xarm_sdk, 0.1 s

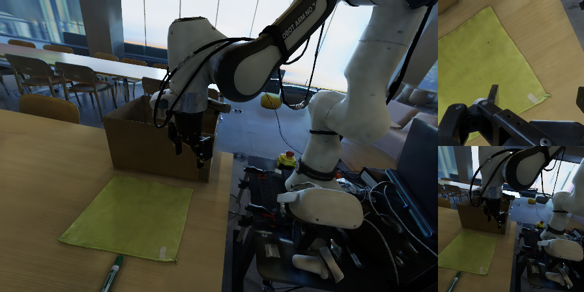R 440 159 271, -4 -6 -100, -86 52 1, 88. Camera 342 579 585, 4 -86 -50, -98 -13 14
arm.set_servo_cartesian([440.0, 158.9, 271.2, 179.6, -4.2, -121.0])
arm.set_gripper_position(848)

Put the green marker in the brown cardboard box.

arm.set_servo_cartesian([488.4, 234.9, 232.9, 178.9, -2.2, -108.9])
